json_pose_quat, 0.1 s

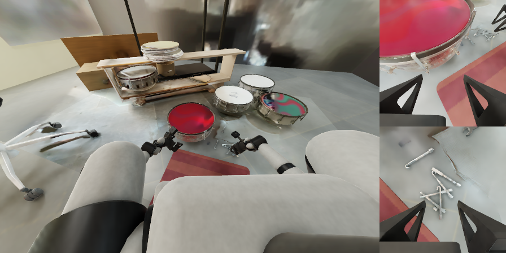R 483 -272 57, 36 21 -91, 50 -87 -1, 69. L 507 150 135, 51 -60 -62, -76 -65 0, 89. Base. Camera 64 64 746, 69 0 -73, -2 -100 -1
{"right": {"position": [0.483, -0.272, 0.057], "rotation": [0.058, -0.944, -0.251, -0.205], "gripper": 0.069}, "left": {"position": [0.507, 0.150, 0.135], "rotation": [0.185, 0.817, -0.376, 0.397], "gripper": 0.089}, "base": [0.000, 0.000, 0.000]}

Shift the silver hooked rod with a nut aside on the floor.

{"right": {"position": [0.482, -0.275, 0.054], "rotation": [0.056, -0.945, -0.251, -0.202], "gripper": 0.070}, "left": {"position": [0.506, 0.151, 0.133], "rotation": [0.184, 0.817, -0.376, 0.396]}, "base": [0.000, 0.000, -0.001]}
